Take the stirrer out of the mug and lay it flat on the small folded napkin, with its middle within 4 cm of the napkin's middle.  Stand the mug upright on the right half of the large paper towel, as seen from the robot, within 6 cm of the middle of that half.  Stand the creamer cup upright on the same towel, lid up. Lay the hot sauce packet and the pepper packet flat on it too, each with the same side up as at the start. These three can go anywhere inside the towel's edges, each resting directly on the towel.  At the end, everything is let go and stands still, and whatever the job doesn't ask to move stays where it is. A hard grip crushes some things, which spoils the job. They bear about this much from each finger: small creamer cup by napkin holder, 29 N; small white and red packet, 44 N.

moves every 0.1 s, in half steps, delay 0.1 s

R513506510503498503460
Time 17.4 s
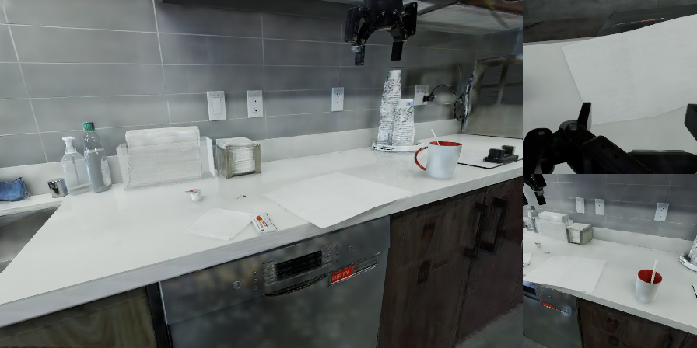C516 R562488393506598516405510472087e595424266

R526512519503496506460
R549522536507492510460
R566530547509490514460
R564530546509490514468
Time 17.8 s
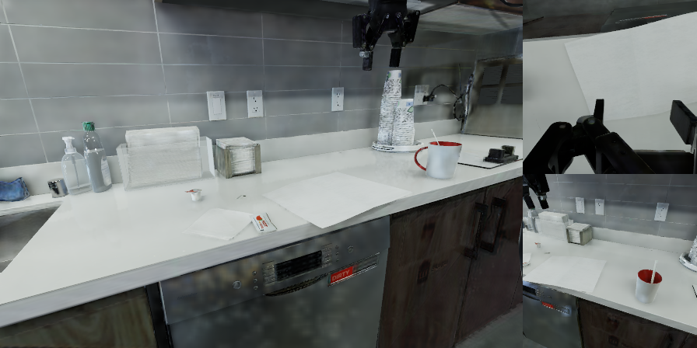C516 R566490396504598518405509471061e596424267

R566532547510488515477
R564532549510488515487
R566532553512486517500
R570532554512486517500
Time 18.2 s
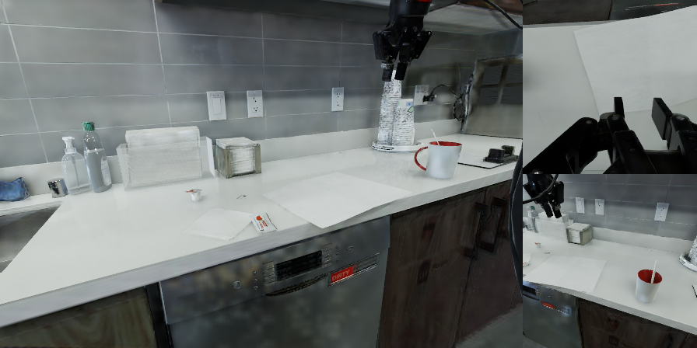C516 R577494403497597523406504467033e598424269

R571532556512486517500
R571532559512488517500
R570534560512488517500
R569534561512486517500
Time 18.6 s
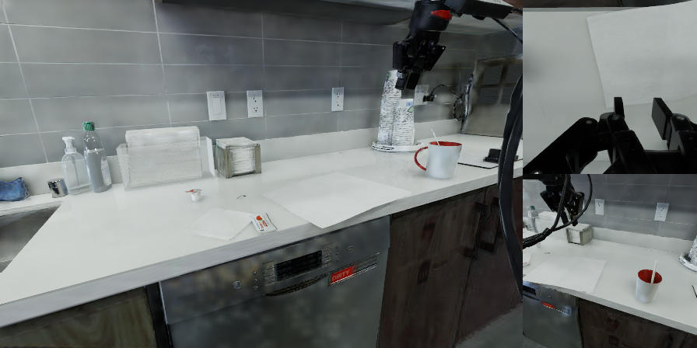C516 R589499411487595527407499462033e599423273

R567532563513486515500
R567528566513486515500
R569524570514486514500
R569524573514486514500
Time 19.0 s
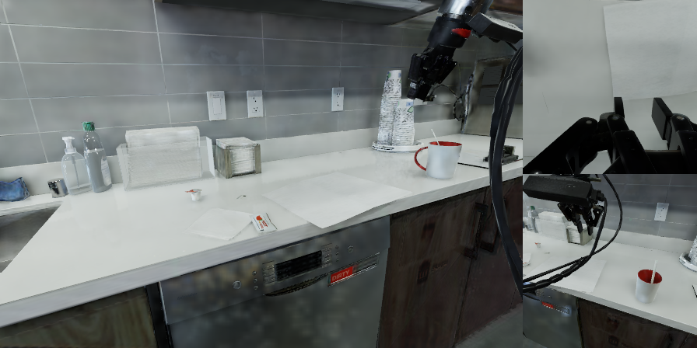C516 R598505416479593530410493458033e600423279

R572524576513486513500
R573526577513488513500
R574528575513486513500
R573528574511486511500
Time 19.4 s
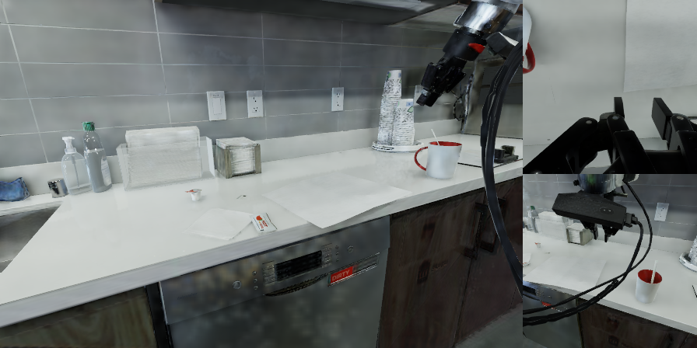C516 R610510425468588535413488452033e599424290

R576528574511484511500
R576526574511486511500
R580528575511486511500
R583530575511486511500
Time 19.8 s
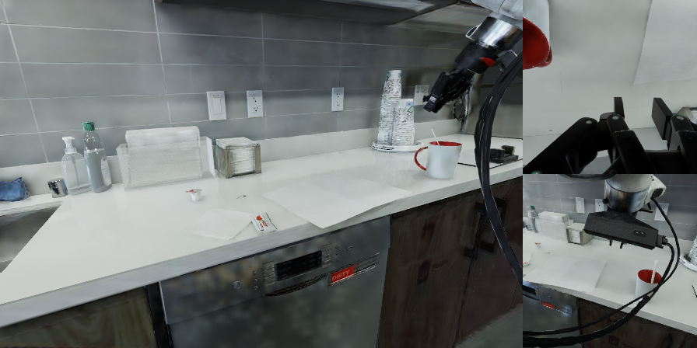C516 R620514433460583538417485446033e597427305

R584530574511484511500
R586532575511484511500
R584532577513484513500
R582532577513484513500
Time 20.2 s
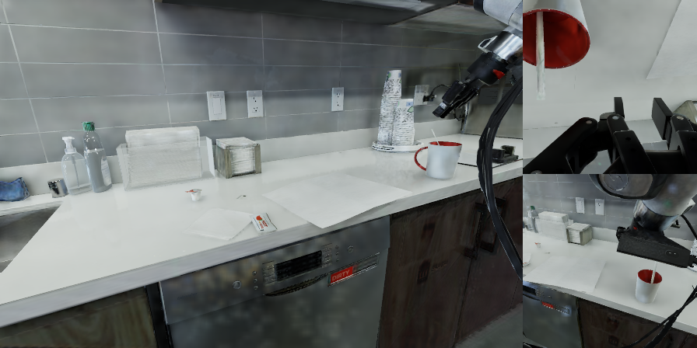C516 R632519441452578540421482441033e597434320

R557524562510488510500
R552520556509488508500
R543514553509488508500
R540506550510488510500
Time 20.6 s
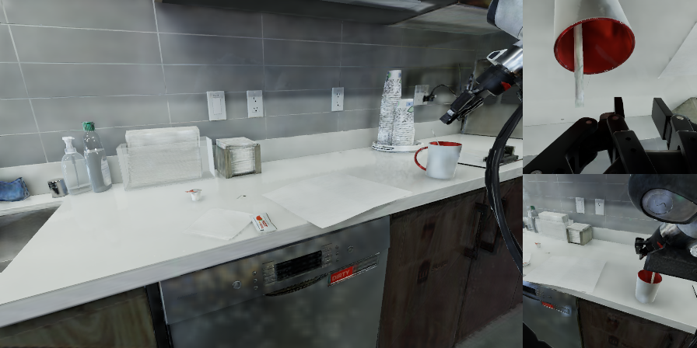C516 R641524448447575540425480437033e603444332

R540506545510490510500
R537506539509492508500
R526502531507492507500
R520498528509492506500
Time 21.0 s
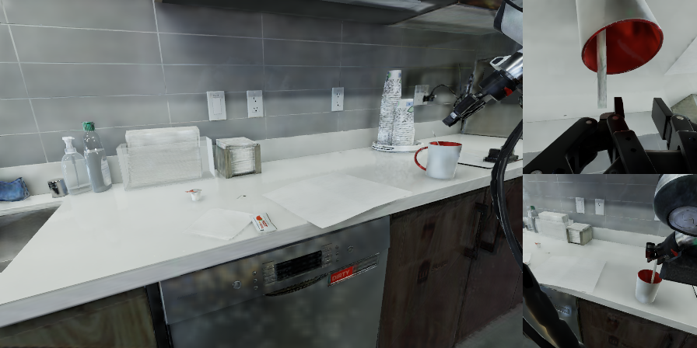C516 R647526452443572540427479435033e608450338

R516494527509494506500
R516494524509494506500
R517494522507494507500
R519496521507494507500
